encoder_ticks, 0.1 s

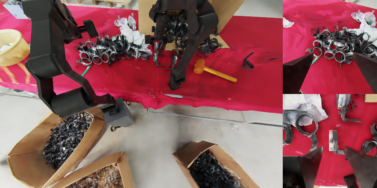R joints 3 95 76 -73 1 23, 288 -218 114, -2 -1 -100, -35 -94 2, 49. L joints 0 71 73 -44 1 1, 354 229 270, 75 -1 -66, -1 -100 0, 86. Camera -187 109 546, 37 -16 -92, -39 -92 0
2078,3131,2917,1223,2054,2311,49,2053,2852,2884,1543,2058,2056,86

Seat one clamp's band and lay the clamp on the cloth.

2078,3131,2917,1222,2054,2310,50,2053,2852,2884,1543,2058,2056,86
